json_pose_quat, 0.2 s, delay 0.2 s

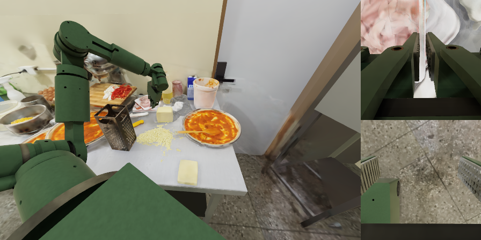R 371 -435 -85, 30 -1 -95, 1 -100 1, 85. L 600 628 46, 21 47 -86, -18 -84 -51, 7. Base. Head 35 38. Camera 99 34 504, 64 45 -62, 57 -82 -1
{"right": {"position": [0.371, -0.435, -0.085], "rotation": [0.005, 0.988, 0.007, 0.152], "gripper": 0.085}, "left": {"position": [0.600, 0.628, 0.046], "rotation": [0.255, -0.957, 0.117, -0.078], "gripper": 0.007}, "base": [0.000, 0.000, 0.000], "head": [0.610, 0.661]}

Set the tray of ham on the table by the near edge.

{"left": {"position": [0.598, 0.625, 0.067], "rotation": [0.295, -0.945, 0.119, -0.082], "gripper": 0.006}, "head": [0.609, 0.660]}
